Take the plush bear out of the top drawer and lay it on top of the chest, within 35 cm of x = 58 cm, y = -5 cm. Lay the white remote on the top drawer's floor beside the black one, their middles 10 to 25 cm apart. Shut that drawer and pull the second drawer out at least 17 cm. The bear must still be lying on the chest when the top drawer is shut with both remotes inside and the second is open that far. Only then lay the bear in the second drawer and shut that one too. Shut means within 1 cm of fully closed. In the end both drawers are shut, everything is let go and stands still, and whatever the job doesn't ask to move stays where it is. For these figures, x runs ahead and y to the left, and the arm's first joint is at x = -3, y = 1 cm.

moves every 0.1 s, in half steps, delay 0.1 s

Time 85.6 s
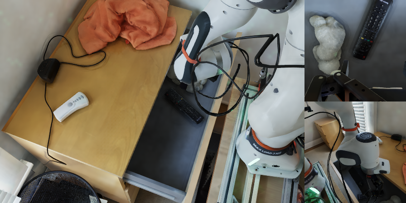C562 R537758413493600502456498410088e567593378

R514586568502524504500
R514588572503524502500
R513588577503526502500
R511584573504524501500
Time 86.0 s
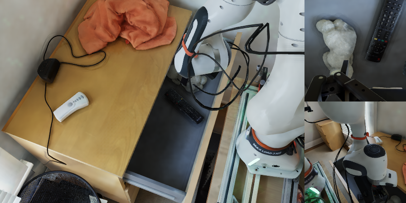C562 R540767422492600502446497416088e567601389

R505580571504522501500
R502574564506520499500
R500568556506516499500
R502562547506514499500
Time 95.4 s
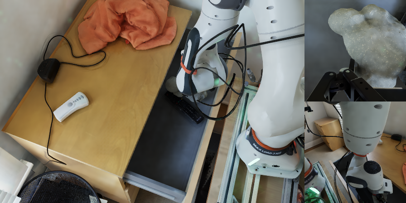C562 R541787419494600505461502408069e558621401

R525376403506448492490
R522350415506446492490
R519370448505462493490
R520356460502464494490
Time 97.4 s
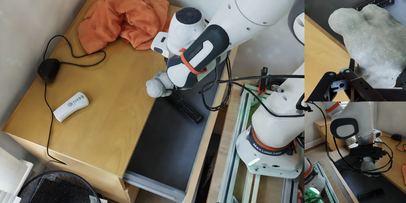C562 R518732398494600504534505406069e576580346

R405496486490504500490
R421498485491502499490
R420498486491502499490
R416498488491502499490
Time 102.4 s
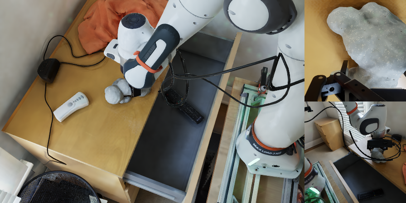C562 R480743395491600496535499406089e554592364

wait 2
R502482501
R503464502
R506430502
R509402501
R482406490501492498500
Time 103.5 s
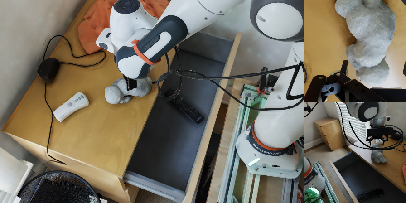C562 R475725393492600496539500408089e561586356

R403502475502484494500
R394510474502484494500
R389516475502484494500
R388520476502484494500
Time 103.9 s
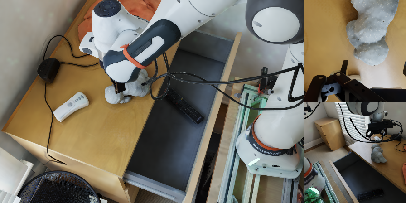C562 R465722387493600497548501412089e558587356

R385520477503484492500
R383520476503486492500
R384520479503486492500
R385522480502486494494
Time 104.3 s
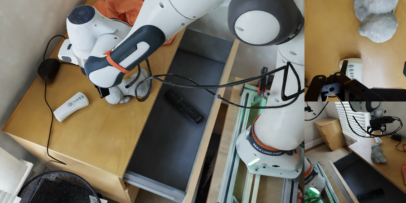C562 R451721382496600498555501417089e551591358

R395524484502488494494
R406524489502490494495
R420526493502492494500
R430524496503494495500
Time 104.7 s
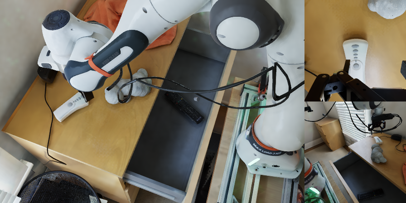C562 R439721377497600498561500421083e543597359

R441524498502496497500
R448524501502496497500
R454524503
R459524503
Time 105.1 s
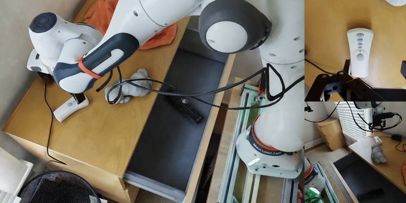C562 R433721376498600498564500423083e539600360

R462524503502498497500
R462524503503498495500
R464524502503496495500
R471524504
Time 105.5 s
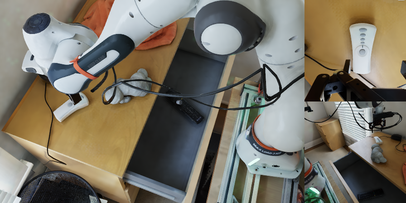C562 R430721375499600498565500424083e537602360

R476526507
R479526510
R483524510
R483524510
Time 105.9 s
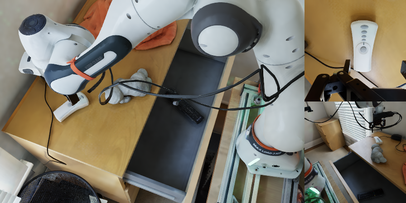C562 R429721374499600499566499425083e536603360

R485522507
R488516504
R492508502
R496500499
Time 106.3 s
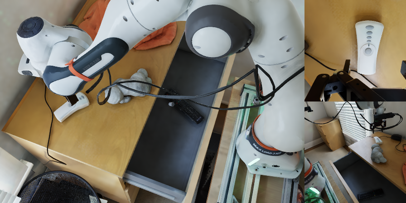C562 R427724376501600500566499425083e534606361

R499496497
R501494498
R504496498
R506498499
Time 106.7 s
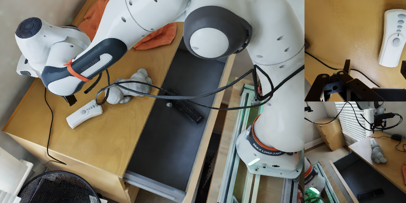C562 R426724375500600500566499425083e533607361

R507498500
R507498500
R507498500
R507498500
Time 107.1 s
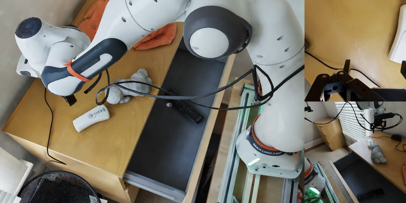C562 R426724375500600500566499425083e533607361

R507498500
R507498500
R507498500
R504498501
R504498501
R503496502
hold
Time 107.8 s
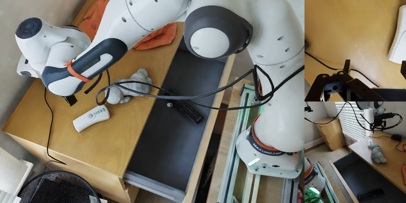C562 R426724375501600500566499425083e533606361

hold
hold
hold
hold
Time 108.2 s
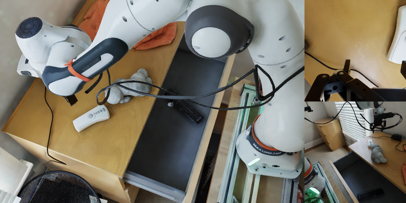C562 R427724375501600500566499425083e534606361

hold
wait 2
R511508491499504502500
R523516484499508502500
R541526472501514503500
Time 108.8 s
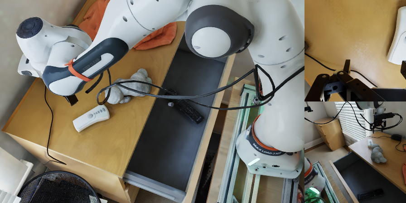C562 R428724375501600500565499424083e534606361

R554530464501518503500
R564532459501522503500
R568532457501522503500
R568532457501522506500
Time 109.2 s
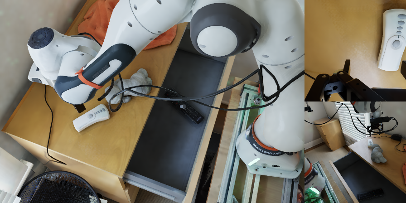C562 R435730371502600499559498419083e536603360

R564534459501522506500
R545522470501516506500
R525528481502510504500
R507532490502506504500
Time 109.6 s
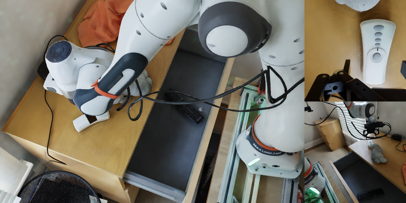C562 R445736365502600499551498414083e539600358

R496532495
R491536496
R485538497
R482540498
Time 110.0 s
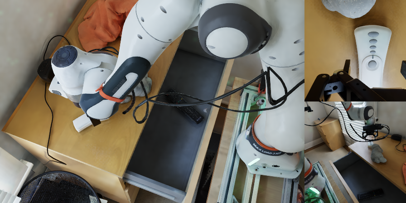C562 R447739365502600500550499413083e538600357

R481538496
R481536496
R478528497
R478528497
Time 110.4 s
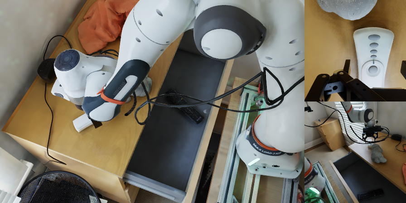C562 R448743365502600500549499413083e537601358

R478528497
R477528499
R477524499
R477520499
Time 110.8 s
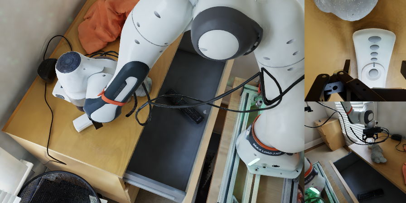C562 R448745365502600500549499413083e536602358

R475514497
R475512497
R478512497499500504460
R481508499499500502460
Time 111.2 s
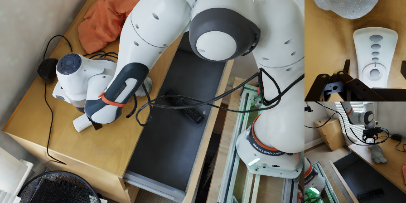C562 R447746364501600500549500413082e535603358

R489506502499500502460
R493502503500500500460
R499500502500500500460
R502500501500498500460
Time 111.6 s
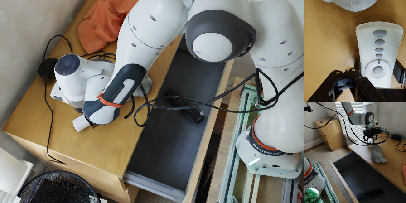C562 R445747364500600500549500413056e534605358

R503498499500498500460
R503498499500498500460
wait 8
R502480497
R502462494
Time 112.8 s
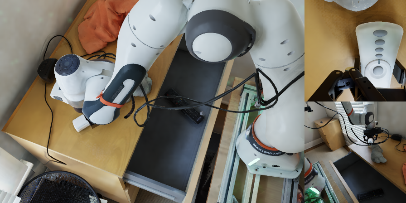C562 R445747365500600500550500413055e534605358

R502438489
R503418485
R531414475499496497490
R557418466498490496490
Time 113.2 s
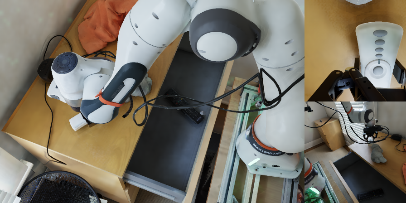C562 R443742364498600501551502414055e536602357

R585430461496484495490
R605438460497480493490
R614442461499480494490
R591454473498486496490
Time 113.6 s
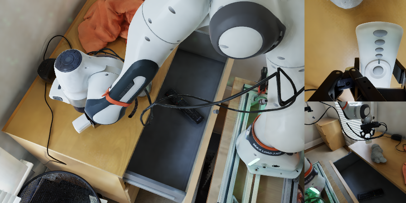C562 R450734359499600500559501419055e543595354

R595466478499486497490
R601476484498484499490
R609484485498482499490
R586484488499486502490
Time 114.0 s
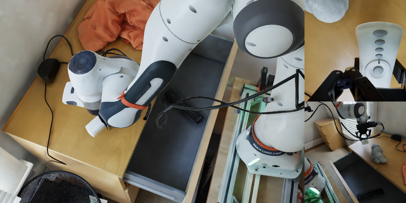C562 R462731355501600500566499425055e551589351

R586486491501486503490
R590486489499484504490
R602488490499482504490
R582486493501488503490
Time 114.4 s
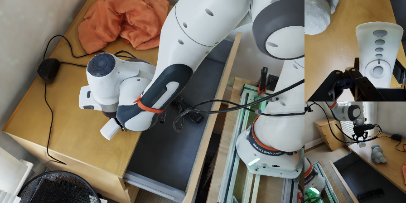C562 R474732353502600500573499432055e557586348

R583490499501486503490
R587494501502484504490
R597500501501482506490
R577496501502488504490
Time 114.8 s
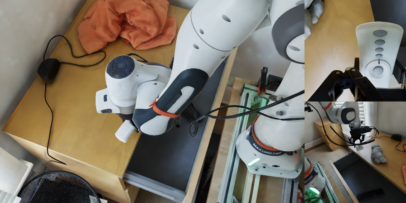C562 R485733352502600499579498439055e563583344

R576504509502488504490
R574512516502486504490
R582524522502484504490
R564516520502490504490
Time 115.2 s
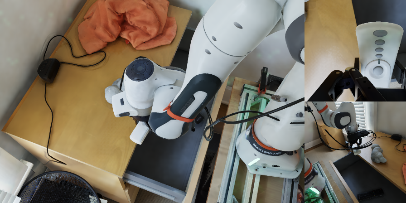C562 R497736353502600499584498446055e567582342

R561524525502490504490
R559530531502488504490
R562540537502488504490
R563554538501486503490
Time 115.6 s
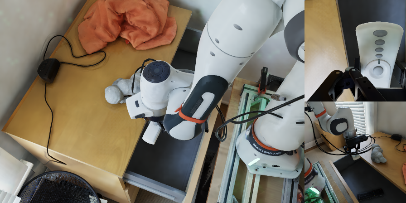C562 R506741355501600500588499452055e567582343

R562564537499486502490
R555570533499486502490
R548572526497488501490
R539580517497494501490
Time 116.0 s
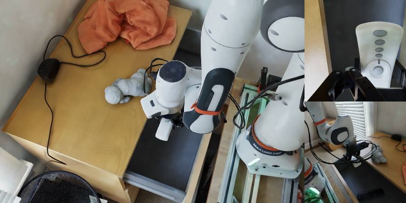C562 R516750361500600501592500462055e561585350

R531586514499496502490
R524584514
R518592517
R510598524501498498490
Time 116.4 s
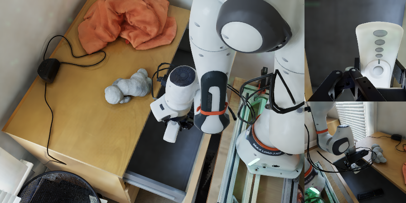C562 R522760363500600499594500465055e548593355

R507602529
R504608529
R504612529
R504614529503498499490
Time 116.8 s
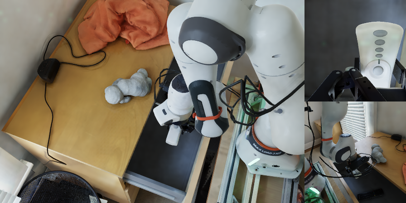C562 R525773364500600499594499465055e533606358

R500588524
R497588522
R494588520
R493586517
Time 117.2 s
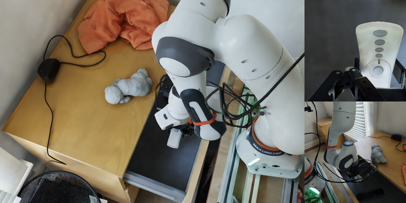C562 R526786366501600498594498467055e523620361

R494582515
R495574511
R492564509
R491552506
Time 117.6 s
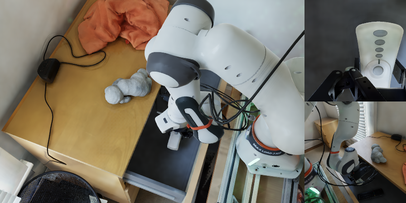C562 R527796367501600499595498467055e518632362

R489542505
R489534505
R491530503
R491528503
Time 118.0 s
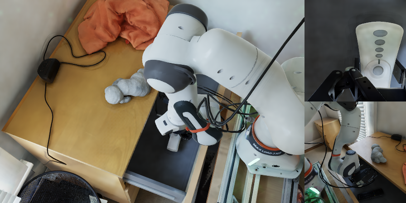C562 R526801368501600499595498468055e516638362

R492528502e497528512
R492526502e498526513
R492520502
R493514503
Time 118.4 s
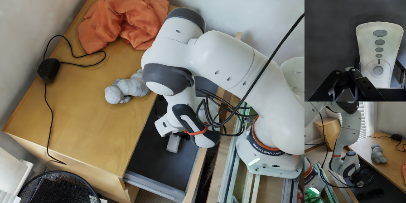C562 R526804368501600500595499468055e515641362

R494508505501504503523
R494506505501504503523
R495504504501502503523
R498504503499502502516
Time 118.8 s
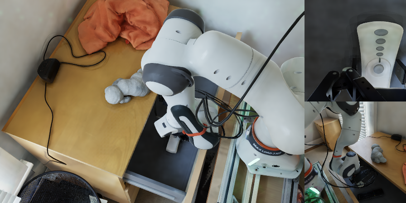C562 R525805368501600500594499467067e515642363

R500504500499500502506
hold
hold
hold
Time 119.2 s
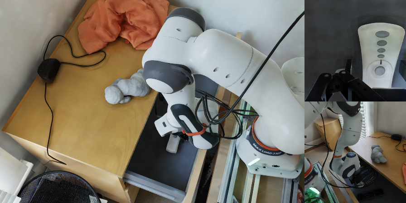C562 R525806368500600500594500467078e515643365

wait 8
R500474500501504498500
R499452502501508498500
R502410482500512493492
R508372464501516488492
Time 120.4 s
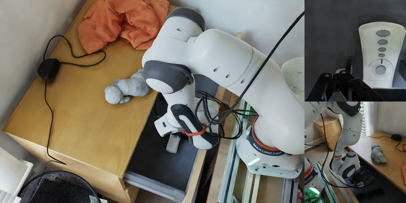C562 R525805368499600500594501466077e516641364

R519356426500514478478
R528352395500510471484
R527384412500506476470
R531388405501504474481
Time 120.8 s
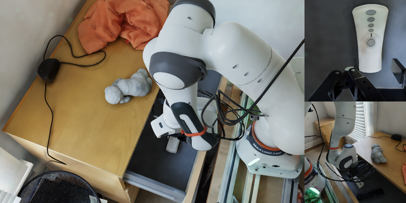C562 R524791360506600499593494463055e520625357

R537390404501504470484
R544380397503504468477
R543366391507504468485
R548354397515502474475
